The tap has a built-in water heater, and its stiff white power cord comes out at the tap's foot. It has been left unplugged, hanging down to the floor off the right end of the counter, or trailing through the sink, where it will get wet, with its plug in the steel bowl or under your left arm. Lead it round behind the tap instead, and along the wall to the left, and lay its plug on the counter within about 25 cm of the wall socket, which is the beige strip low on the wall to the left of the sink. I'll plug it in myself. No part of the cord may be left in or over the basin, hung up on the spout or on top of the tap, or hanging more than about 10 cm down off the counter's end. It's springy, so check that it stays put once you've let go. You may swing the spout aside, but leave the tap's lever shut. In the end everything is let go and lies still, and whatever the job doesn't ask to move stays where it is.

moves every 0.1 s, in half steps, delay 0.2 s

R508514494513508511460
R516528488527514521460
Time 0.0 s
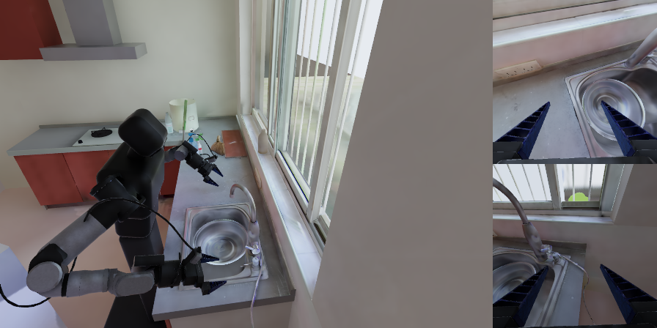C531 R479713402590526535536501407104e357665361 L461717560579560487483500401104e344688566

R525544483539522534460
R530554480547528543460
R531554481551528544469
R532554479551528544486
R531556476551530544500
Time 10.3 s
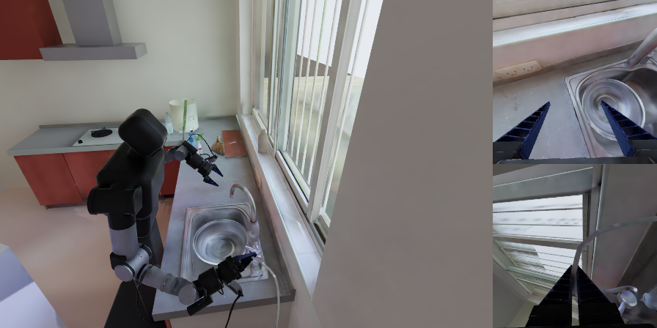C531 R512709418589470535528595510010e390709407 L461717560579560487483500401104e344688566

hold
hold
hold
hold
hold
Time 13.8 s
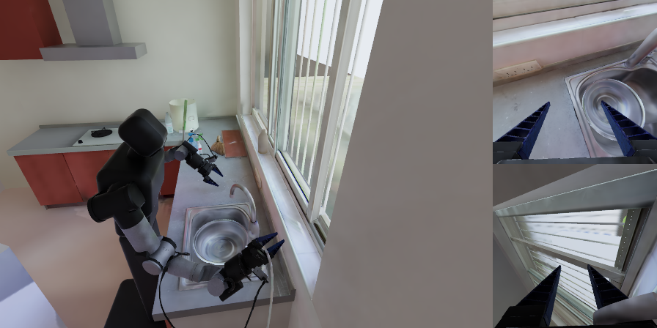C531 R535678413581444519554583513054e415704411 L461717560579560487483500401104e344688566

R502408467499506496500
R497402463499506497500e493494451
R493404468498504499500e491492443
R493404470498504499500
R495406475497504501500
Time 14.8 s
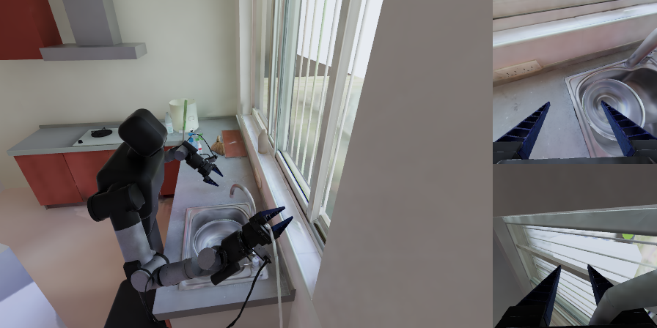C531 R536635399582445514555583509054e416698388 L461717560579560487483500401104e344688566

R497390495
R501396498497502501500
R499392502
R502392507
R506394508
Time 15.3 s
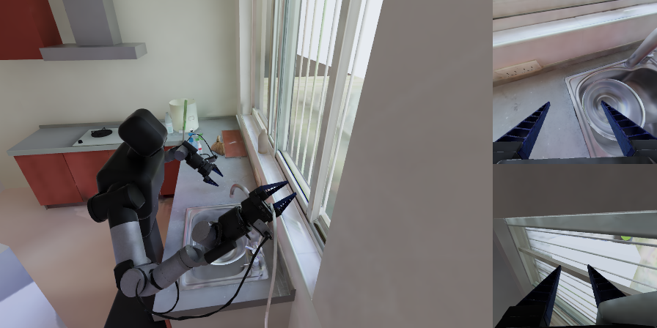C531 R536609397583446513553584509054e420679369 L461717560579560487483500401104e344688566

R506388508501502498500e523386469
R512398514500500500500e519384479
R513392513
R514396515500502500500
R513394517
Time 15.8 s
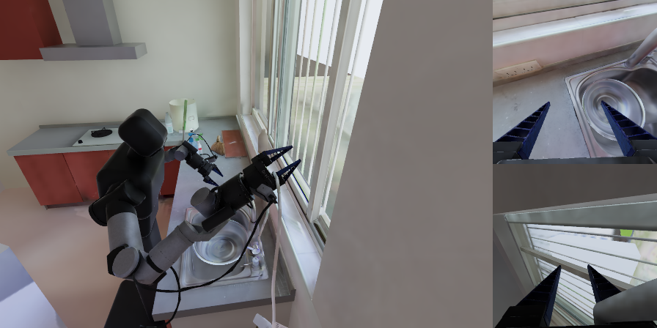C531 R537583403583447515552585509054e426652360 L461717560579560487483500401104e344688566

R511388518499502497500
R515394518501500498500e514404528
R506430502e503436516
R502474488
R504496487
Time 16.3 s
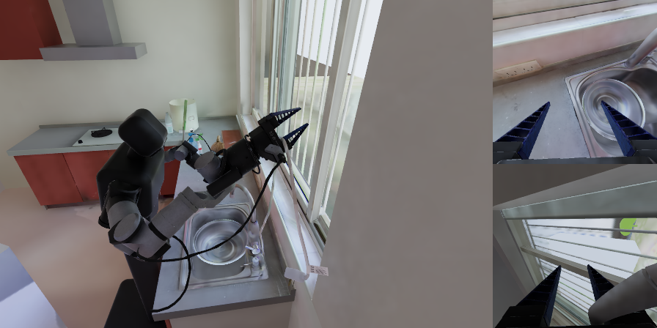C531 R541557411584448517551585511053e432627365 L461717560579560487483500401104e344688566

R500492487
R499492489
R499492489
R501494490
R500496494
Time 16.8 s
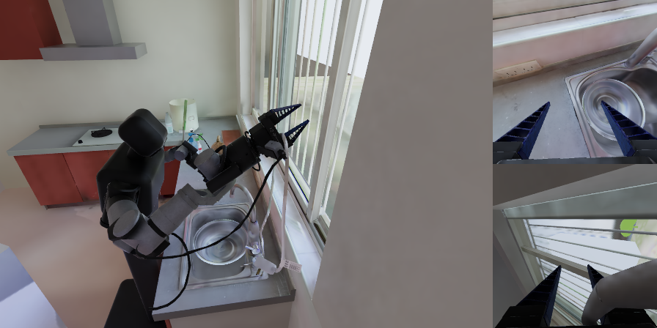C531 R542556411584448517551585510053e432625365 L461717560579560487483500401104e344688566

R499498497
hold
hold
hold
hold
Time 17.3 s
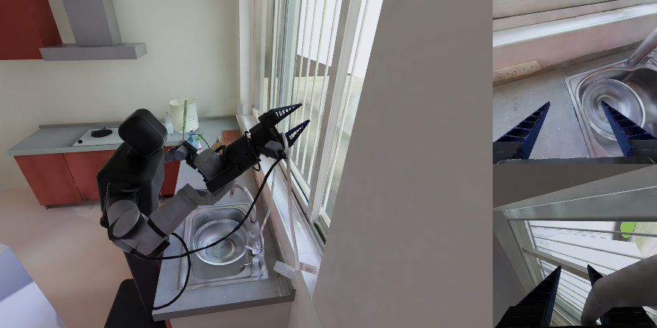C531 R542555410583447516552585510053e432625365 L461717560579560487483500401104e344688566

hold
hold
hold
hold
hold
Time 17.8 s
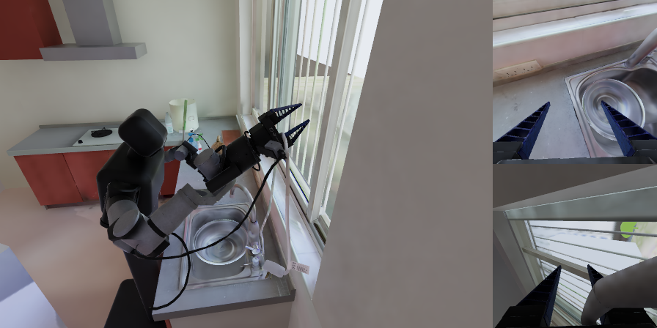C531 R542555410583447516552585510053e432625365 L461717560579560487483500401104e344688566

hold
hold
hold
hold
hold
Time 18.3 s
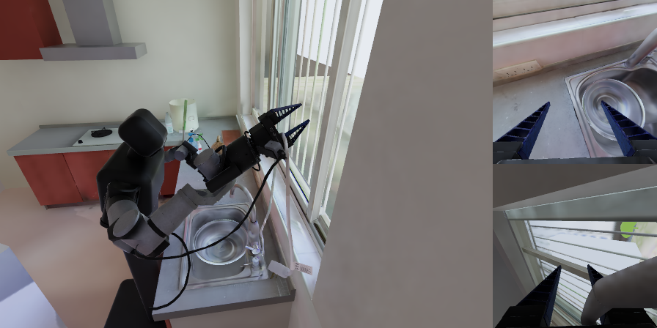C531 R542555409583447516552585510053e432625365 L461717560579560487483500401104e344688566

hold
hold
hold
hold
hold
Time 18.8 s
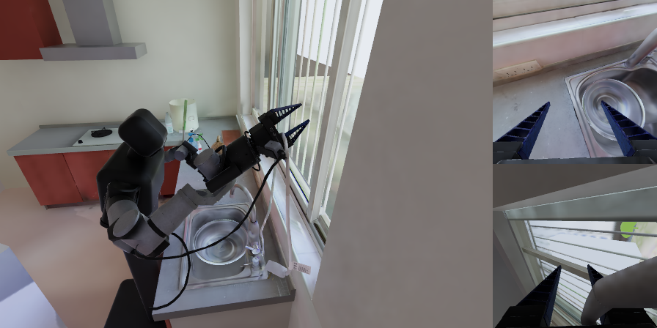C531 R542555409583447516552585510053e432625365 L461717560579560487483500401104e344688566

hold
hold
hold
hold
hold
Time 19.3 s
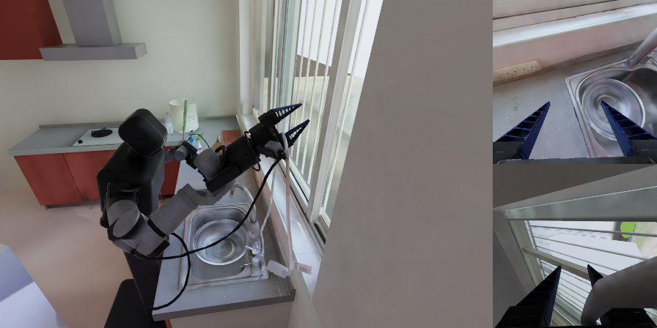C531 R542555409583447516552585510053e432625366 L461717560579560487483500401104e344688566

hold
R512494527 L505490504497498497460
R523488554499500502500 L511480506495496496460
R525484571 L514476509493494496460
R514486540 L511486506497496497472
R516490543e512468527 L510486508497496497484
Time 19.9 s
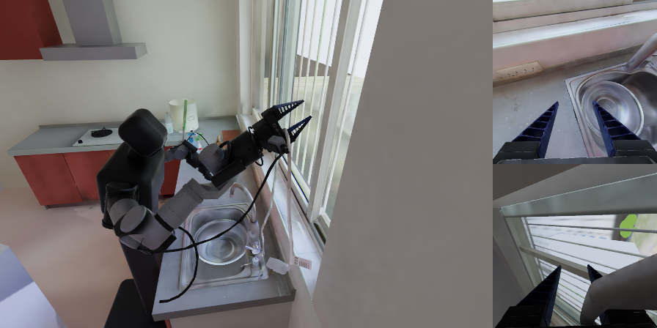C531 R545554417584448516551585509053e436624370 L462714561580558487485498401064e344688567

R524486554499500502500e517462539 L510480508493494496495
R523482571 L513478511493494496500
R514488540 L508486507495496496500
R512490542501498503500 L508486507495496496500
R515488557e514472542 L512480508493494496500
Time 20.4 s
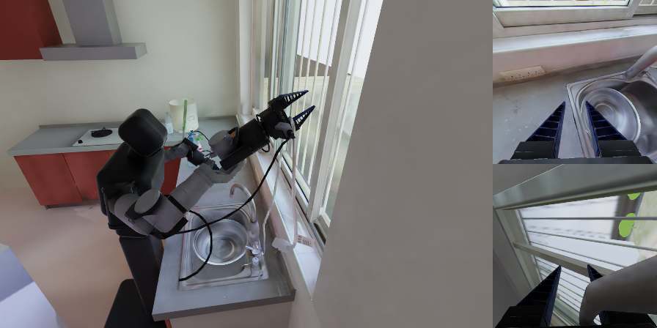C531 R550551430584449517550586509053e442618379 L465710562583555488489494401042e347689567

R511484577500496500500e517470552 L514476509493494496500
R507488542 L509486505
R504492541498496499500 L508486507497496497500
R504492560499494502500 L512480508495494496500
R499492580499492502500 L514476509494494494500
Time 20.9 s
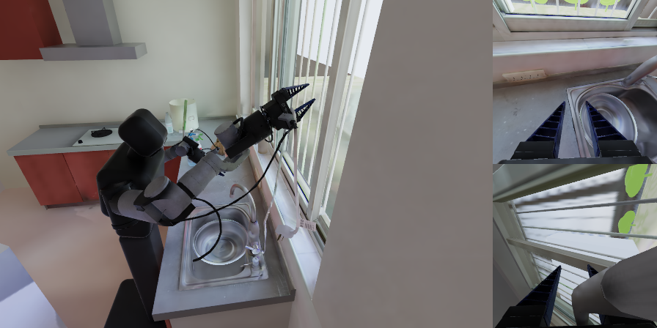C531 R553549443585450518549587510053e446614388 L467705564585552488493489401042e348689568

R499492548 L508486507497496497500
R498494544500494500500 L508486507495496496500
R495496559500492500500e502482532 L512480508493494496500
R491496579497490501500e504480541 L514476509493494496500
R493494548 L508486507
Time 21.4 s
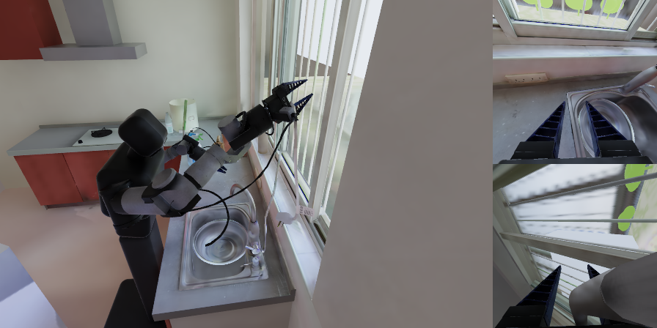C531 R553549457584451523547587513053e449612397 L470701565587548489496485401042e350690568

R492496546500492500500 L508486507497496497500
R491496560502490501500 L510482508493494496500
R485496579500488500500 L514476509494494494500
R488494549500492500500 L508486507495496496500
R491498548500494500500 L508486507495496496500
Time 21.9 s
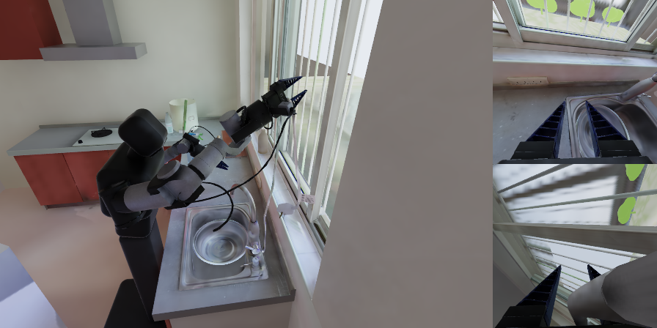C531 R552549473583452530545588516053e450610405 L473696567589545491500480402042e353691569

R490502562499490502500 L510482508493494496500
R484502581497486501500 L514476509493494496500
R492498546498494499500 L508486507
R488502549499492502500 L508486507497496497500
R484502562499490502500 L510482508495494496500
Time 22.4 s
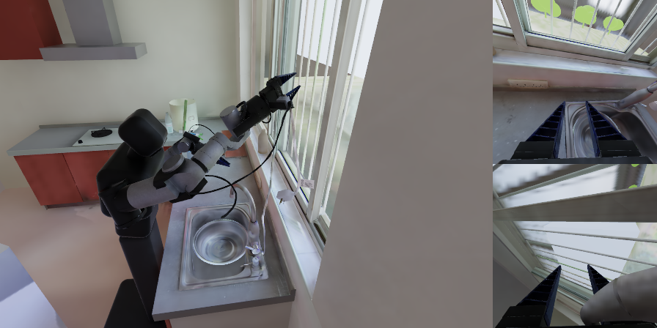C531 R549549487581453536543588519053e451609413 L475692568591541492503475403042e356692569

R479506579497488501500 L514476509494494494500
R486502548498492499500 L508484507495496496500
R485502546498490499500 L508486509495496496500
R481504559499488502500 L512482508495494496500
R473508577499486502500 L514478509493494496500
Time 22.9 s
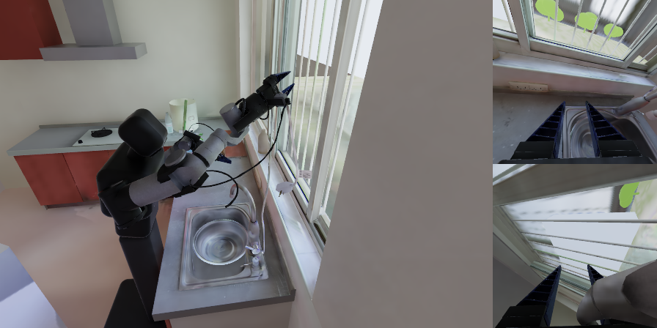C531 R546550500578454543540589522053e451609421 L478688570592538494506470405042e359693570

R480502548499490502500 L507484504
R479504544497490501500 L508486507497496497500
R473508557497488501500 L512482508493494496500
R464516572497484501500 L513478506493494496500
R477508545497490501500 L506486506497496497500
